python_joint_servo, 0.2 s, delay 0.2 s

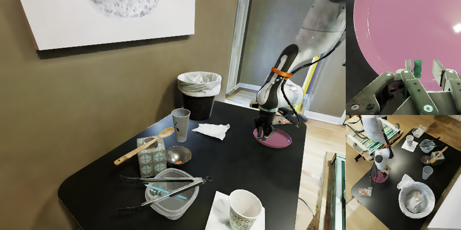R joints -39 34 1 -136 0 169 -94, 371 -293 19, -2 2 -100, -81 58 2, 36. Camera 224 581 567, 60 -65 -47, -75 -66 -3
arm.servo_j([-0.682, 0.587, 0.012, -2.377, -0.001, 2.945, -1.633])
arm.gripper.move(0.036)

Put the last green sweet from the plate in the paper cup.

arm.servo_j([-0.666, 0.598, 0.002, -2.379, 0.008, 2.982, -1.598])
